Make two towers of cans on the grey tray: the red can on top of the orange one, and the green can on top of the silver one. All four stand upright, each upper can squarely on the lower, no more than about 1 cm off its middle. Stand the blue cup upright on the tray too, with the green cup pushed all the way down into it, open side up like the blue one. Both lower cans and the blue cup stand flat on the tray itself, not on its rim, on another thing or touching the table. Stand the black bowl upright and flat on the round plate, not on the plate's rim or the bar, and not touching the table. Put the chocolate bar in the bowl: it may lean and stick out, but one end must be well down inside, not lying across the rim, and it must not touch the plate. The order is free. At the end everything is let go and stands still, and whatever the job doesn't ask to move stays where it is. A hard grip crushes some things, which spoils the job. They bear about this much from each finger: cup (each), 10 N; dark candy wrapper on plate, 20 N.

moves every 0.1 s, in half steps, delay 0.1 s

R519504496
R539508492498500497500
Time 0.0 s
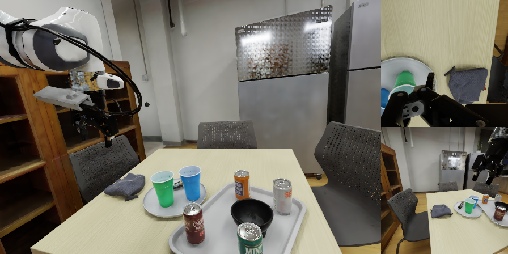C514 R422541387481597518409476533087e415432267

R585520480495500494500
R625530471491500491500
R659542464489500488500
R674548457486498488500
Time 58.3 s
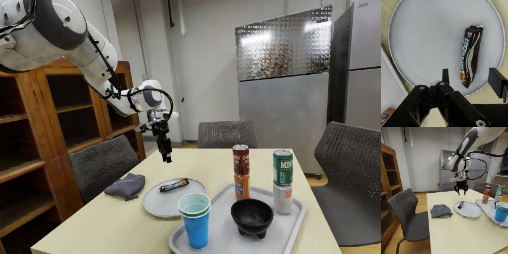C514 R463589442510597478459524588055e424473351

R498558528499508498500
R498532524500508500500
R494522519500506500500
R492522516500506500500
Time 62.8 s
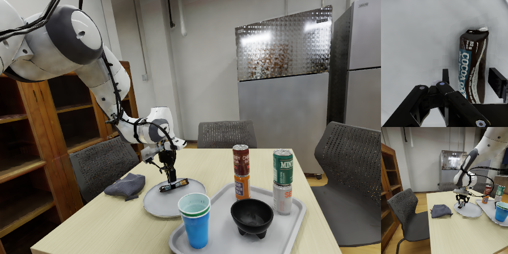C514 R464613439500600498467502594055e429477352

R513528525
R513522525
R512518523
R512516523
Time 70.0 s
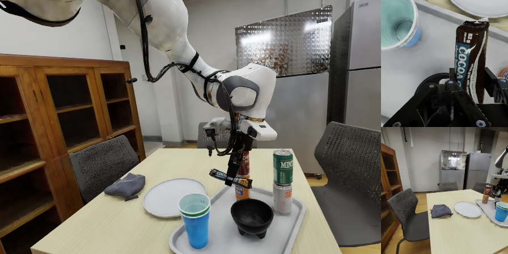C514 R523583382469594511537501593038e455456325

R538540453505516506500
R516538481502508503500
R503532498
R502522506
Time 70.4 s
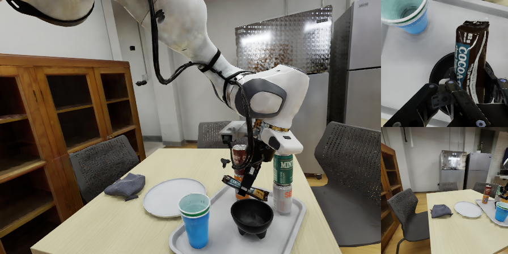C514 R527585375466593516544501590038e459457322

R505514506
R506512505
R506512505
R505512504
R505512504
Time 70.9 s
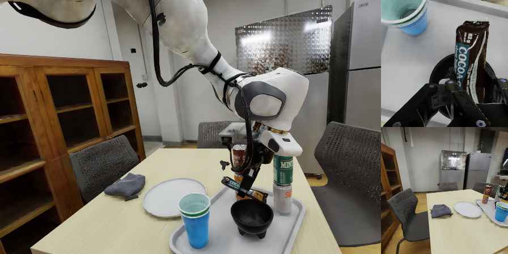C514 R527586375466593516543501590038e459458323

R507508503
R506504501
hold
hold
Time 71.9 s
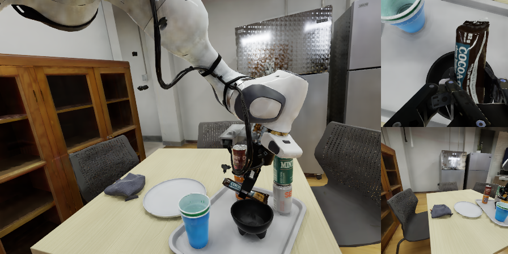C514 R527588376466593517543500590038e461460323

R482540506512498531500
R486544505514498532500
R492542503512498531500
R495538504510500525500
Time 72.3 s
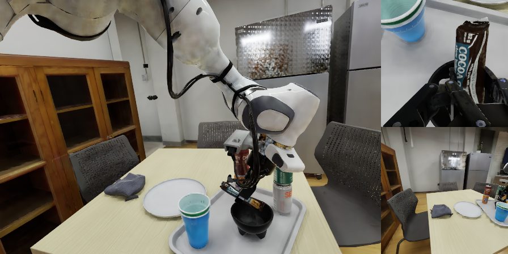C514 R525594377455586522543500590038e466465324

R496534505508500521500
R495530506506498515500
R496526505504498512500
R495520504501498509500
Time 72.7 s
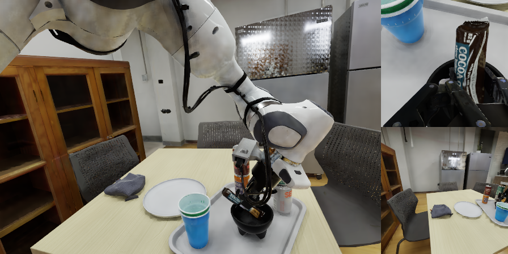C514 R524600377449583525543499590038e471471324

R495516504500498507500
R496510501500500507500
R496508501502500506500
R497504500502500506500
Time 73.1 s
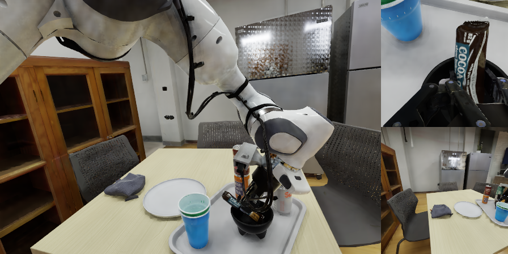C514 R524603378449582525543500590038e472473325

hold
R496498498501500504510
R496496498501500504510
R496496498501500504508
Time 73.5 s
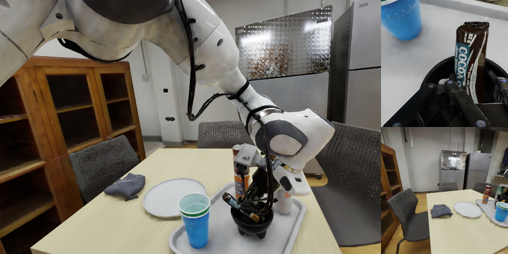C514 R524604378449582525543500590043e472474325

R496496498
R498496497
hold
hold
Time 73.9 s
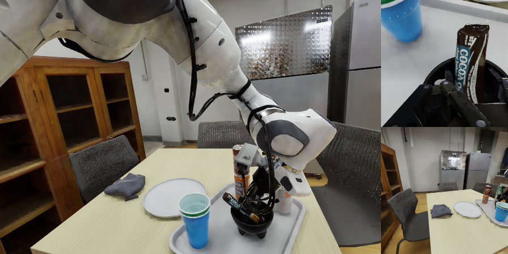C514 R524603378447581526543500590047e473474324

hold
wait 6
R511486495
R519472489
R527440483496502488500
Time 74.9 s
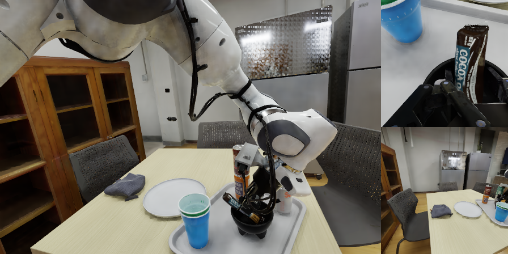C514 R525602378447581526543499590047e472473324

R531414478494504477500
R517392465491508457500
R498380457489512441500
R468410425489512431483
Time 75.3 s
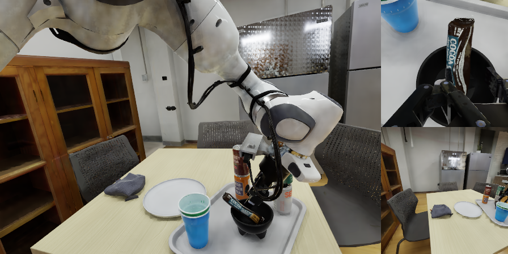C514 R533592376461589526545494589047e467465322

R440442397491510430483
R431490387492508434485
R431522387492504441495
R444534412493502453500
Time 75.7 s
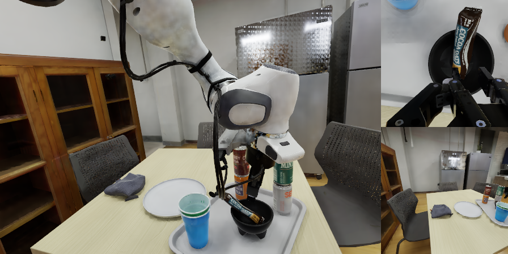C514 R531587368491597523546483587030e454450318

R458532442497500462500
R473514466500498476500
R482498479502498486500
R491488484501498492500
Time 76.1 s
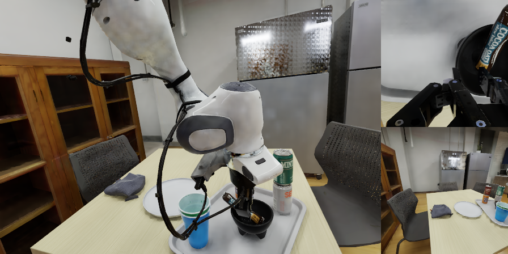C514 R526594360507598521543478588030e449447316

R495484486503500493500
R494484485503500493500
R492484486
R491486487
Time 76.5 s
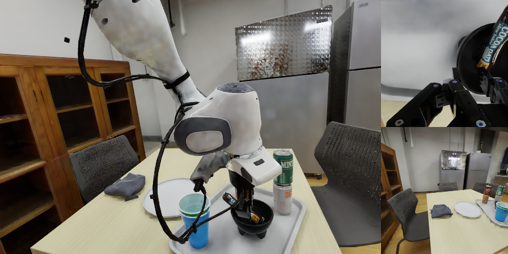C514 R526593360509597521542477588030e449447316

R490488493
R492492496
R496496498
hold
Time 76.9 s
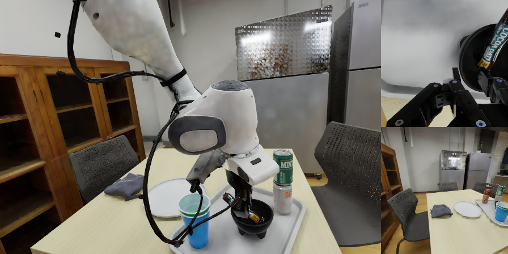C514 R525591359511597522542476588030e448446314

R503504500
R504504502
R504504502
R504504502
R504504502
R504504502
R504504502
R504504502
R504504502
R504504502
R504504502
R504504502
R503504500
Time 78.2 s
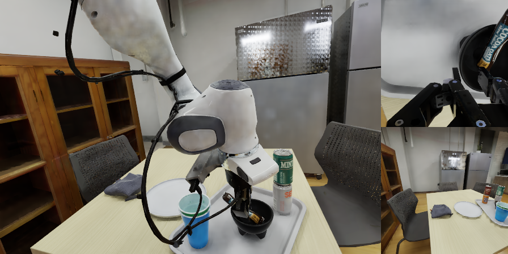C514 R525591358511597522542476588030e448445314

hold
hold
hold
hold
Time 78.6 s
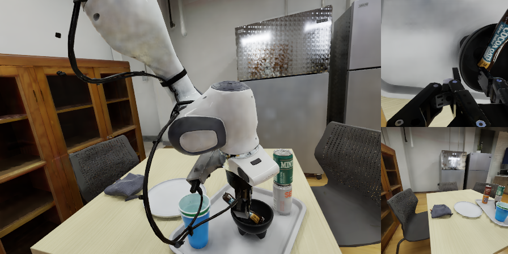C514 R525592359511597522541476588030e448446315

hold
R502516506
R505536511
R508554514
R511566515
R512566513
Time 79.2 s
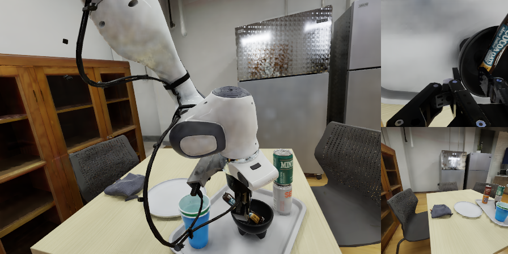C514 R525597360510597522542476587030e451449317

R514558512
R513546511
R513534511
R510520507
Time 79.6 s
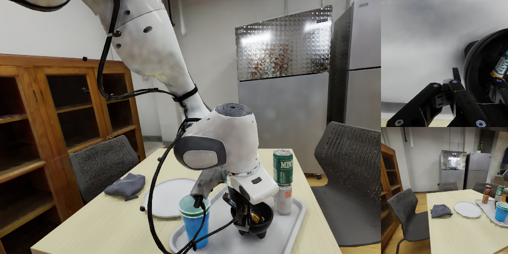C514 R526604361510597522542476587030e455453321

R508508504
R507502503
R504498502
R504498502499498498470
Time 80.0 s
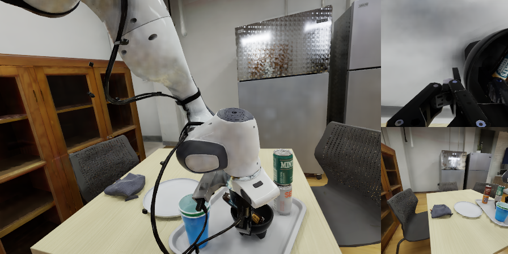C514 R527606362510597522542476587030e457455322

R503498500499498498470
R503500500499498498472
R502500499500498500482
R500500500500500500491
